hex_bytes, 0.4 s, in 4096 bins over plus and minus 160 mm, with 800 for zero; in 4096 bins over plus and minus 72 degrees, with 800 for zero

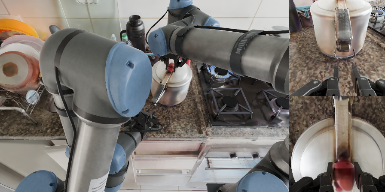R 117 563 636, 0 100 5, -90 -2 44, 34. L 19 639 434, 40 43 81, 90 0 -44, 21. Camera 761, -1 77 64, 100 1 0

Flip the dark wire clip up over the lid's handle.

800800800800800800FFF8987FD7B28057FF7FDC21
